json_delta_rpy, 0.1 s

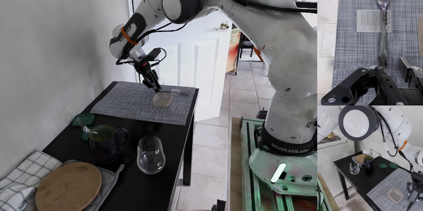R 489 -396 27, -52 -1 -86, -3 100 1, 30. Camera 171 507 542, 28 -79 -54, -95 -30 -5

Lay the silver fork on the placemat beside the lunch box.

{"arm": {"position": {"x": 1.7, "y": 12.9, "z": 9.5}, "rotation": {"roll": 0.6, "pitch": -1.9, "yaw": 0.4}}}
